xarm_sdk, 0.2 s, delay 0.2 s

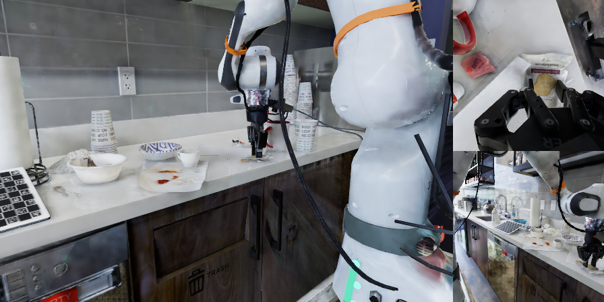R 528 -266 19, 0 -1 -100, -89 46 -1, 39. Camera -182 486 270, 74 -64 -23, -66 -75 0
arm.set_servo_cartesian([527.7, -265.8, 18.5, -179.7, -0.4, -117.1])
arm.set_gripper_position(382)

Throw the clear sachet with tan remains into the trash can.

arm.set_servo_cartesian([527.4, -265.8, 11.8, -179.7, -0.3, -117.1])
arm.set_gripper_position(4)
